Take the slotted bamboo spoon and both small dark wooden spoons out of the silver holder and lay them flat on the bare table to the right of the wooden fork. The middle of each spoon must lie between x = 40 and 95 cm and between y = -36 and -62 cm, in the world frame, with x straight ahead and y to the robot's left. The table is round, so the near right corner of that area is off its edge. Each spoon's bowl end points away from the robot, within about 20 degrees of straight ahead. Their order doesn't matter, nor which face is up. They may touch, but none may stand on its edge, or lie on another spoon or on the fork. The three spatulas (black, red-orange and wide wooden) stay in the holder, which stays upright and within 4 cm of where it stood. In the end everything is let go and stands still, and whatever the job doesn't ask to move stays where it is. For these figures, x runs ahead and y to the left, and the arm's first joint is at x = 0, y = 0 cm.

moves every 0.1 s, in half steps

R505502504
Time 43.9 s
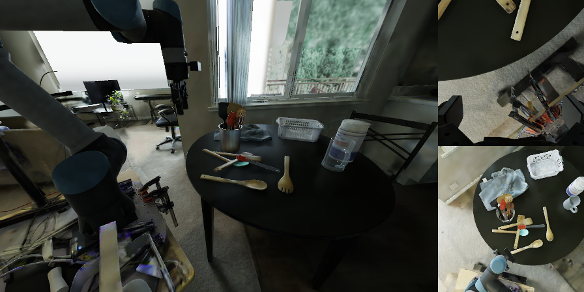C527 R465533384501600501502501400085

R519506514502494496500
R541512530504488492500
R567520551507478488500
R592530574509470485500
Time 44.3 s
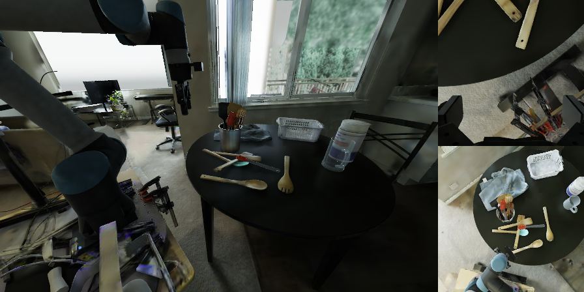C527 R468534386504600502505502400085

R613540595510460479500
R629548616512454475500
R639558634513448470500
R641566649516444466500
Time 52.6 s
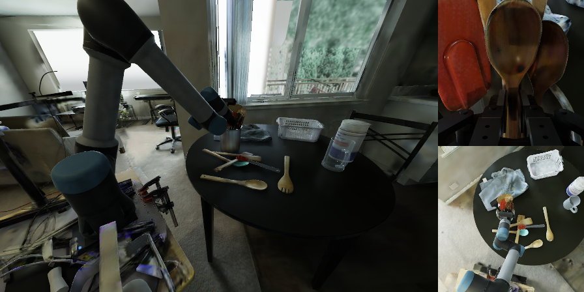C527 R522568455549568554576497436010

R497248492526502481490
R485236484527500480490
R479280483522500483490
R481340486516500487490
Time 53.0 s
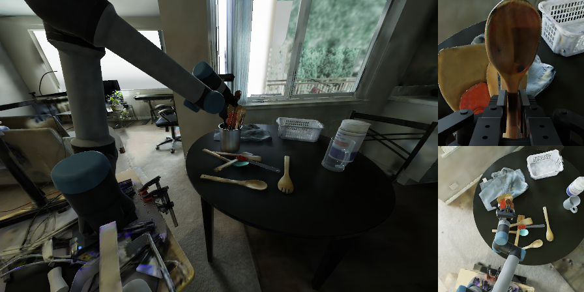C527 R522538454554558561576498435010

R486394490512500492490
R491440494507500496490
R495466496
R496480498
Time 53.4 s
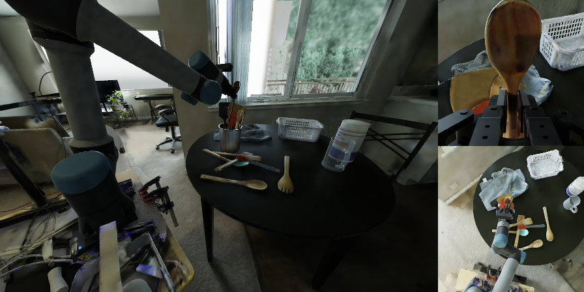C527 R520528453555555563576498435010

R499488498
R499492498
R499496498
hold
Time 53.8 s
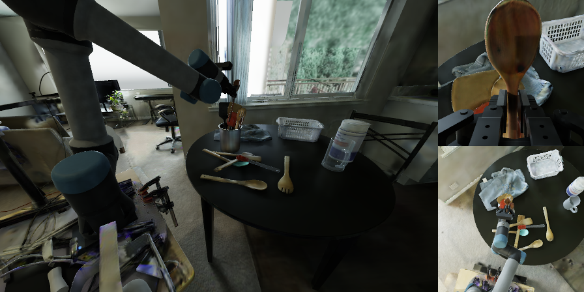C527 R520527453555554563576498435010

hold
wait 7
R509506499498500501490
R533516492493504504490
R570530483488508508490
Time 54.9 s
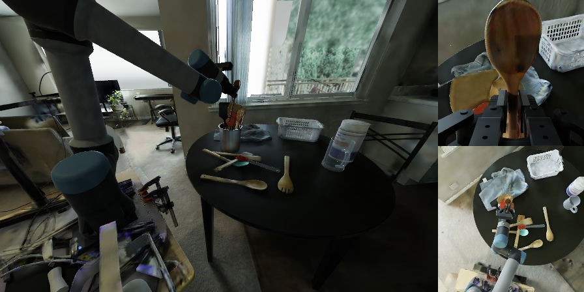C527 R521528453555555563576498435010

R616548469480514513490
R662568448473518518490
R702588424466522525490
R733610396459526529490
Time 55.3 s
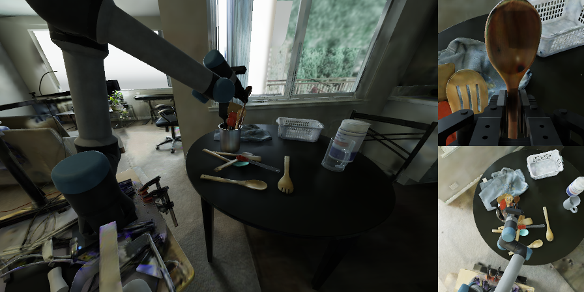C527 R538535447555565553571496430010

R688588411466520525490
R699604388464522529490
R708620358461524535490
R666598381468518528490
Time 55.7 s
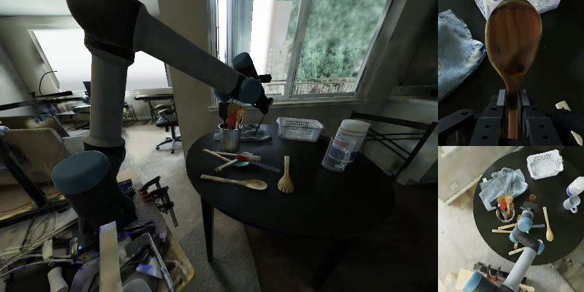C527 R563548434550578537565494424010

R680616348464520536490
R680632316461520543490
R643608346470516534490
R646624315467518541490
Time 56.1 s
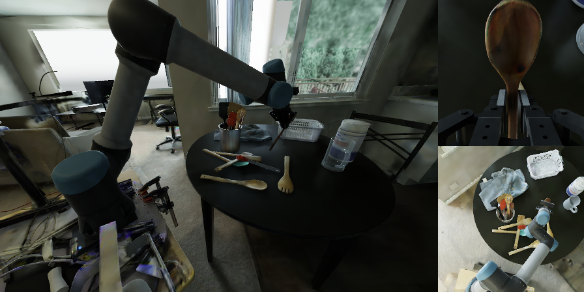C527 R584563415540590520560492420010

R639636286466518546490
R608610326472514538490
R602622296471514543490
R589628278472512548490
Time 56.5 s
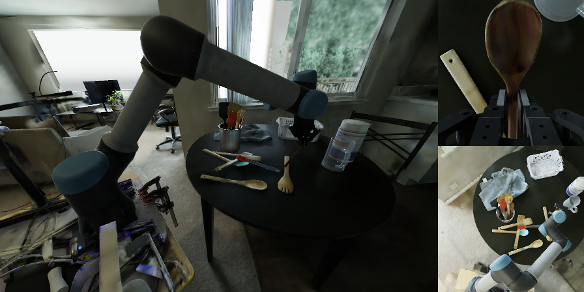C527 R598578392524597506556492417010

R567602322478510539490
R556610302478510543490
R543610297480510547490
R531612285482508548490
